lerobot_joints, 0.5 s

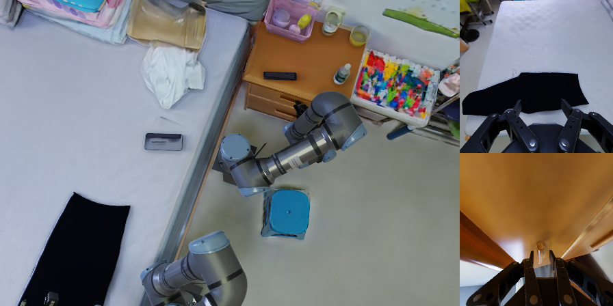R joints -225 -161 -122 11 171 7, -195 -725 -125, 70 -69 -16, 1 23 -97, 37. L joints -44 -54 -110 -85 70 42, 382 410 416, 48 0 -88, -1 -100 0, 88. Camera -100 10 1718, 7 -21 -98, -94 -33 0
{"right_j1.pos": -224.7, "right_j2.pos": -161.1, "right_j3.pos": -122.1, "right_j4.pos": 11.4, "right_j5.pos": 171.0, "right_j6.pos": 7.3, "right_grip.pos": 43, "left_j1.pos": -44.0, "left_j2.pos": -54.3, "left_j3.pos": -110.1, "left_j4.pos": -84.8, "left_j5.pos": 69.7, "left_j6.pos": 42.4, "left_grip.pos": 100}

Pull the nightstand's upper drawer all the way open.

{"right_j1.pos": -224.7, "right_j2.pos": -159.9, "right_j3.pos": -122.7, "right_j4.pos": 7.6, "right_j5.pos": 170.7, "right_j6.pos": 3.9, "right_grip.pos": 0, "left_j1.pos": -44.0, "left_j2.pos": -54.3, "left_j3.pos": -110.1, "left_j4.pos": -84.8, "left_j5.pos": 69.7, "left_j6.pos": 42.4, "left_grip.pos": 100}
